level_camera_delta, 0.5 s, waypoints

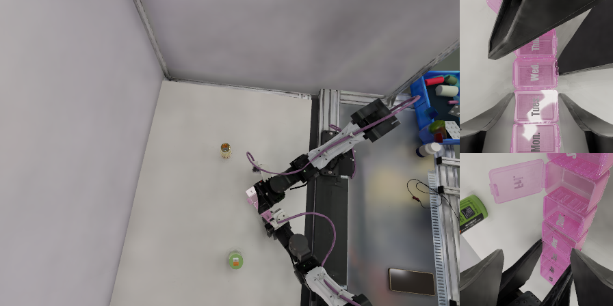R 135 989 65, -57 73 -37, 61 68 40, 61. L 152 1010 30, -50 42 76, 84 0 55, 38. Camera 1044, 0 96 27, 100 0 0

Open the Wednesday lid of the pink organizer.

R498483501498502502499 L503509496497500498462
